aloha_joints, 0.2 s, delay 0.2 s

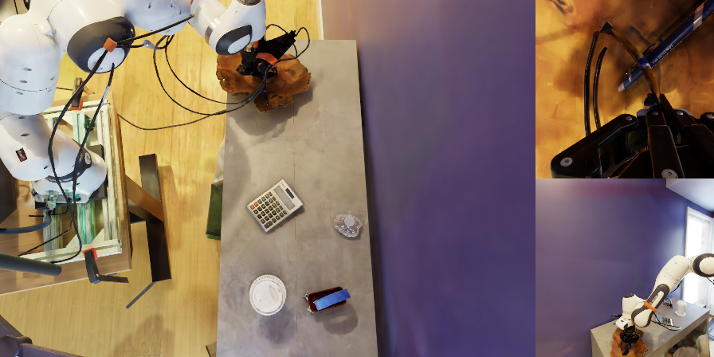R joints 18 34 5 -112 -7 145 -103, 565 249 39, 0 0 -100, -74 -67 0, 5. Camera 475 -472 1192, 6 29 -95, 98 -18 0
[0.319, 0.589, 0.093, -1.949, -0.125, 2.536, -1.792, 0.05]

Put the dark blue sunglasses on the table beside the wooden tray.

[0.287, 0.500, 0.074, -1.889, -0.072, 2.389, -1.726, 0.00]
